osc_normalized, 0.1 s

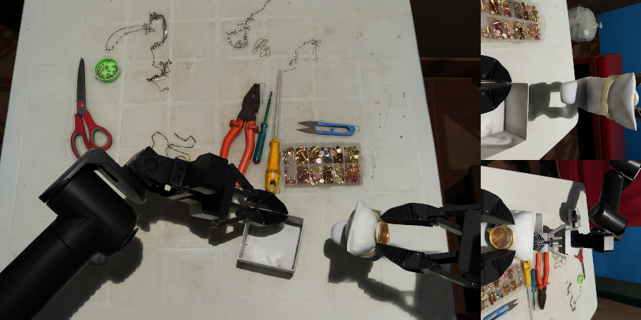R 261 -141 192, 20 84 -50, 97 -23 1, 33. L 311 7 62, -18 -85 -50, -98 21 0, 2. Camera 155 12 877, 29 7 -95, 2 -100 -6

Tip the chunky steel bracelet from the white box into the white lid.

[0.000, 0.000, 0.000, 0.000, 0.000, 0.000, 1.00, 0.000, 0.001, -0.010, 0.000, 0.000, 0.000, 1.00]
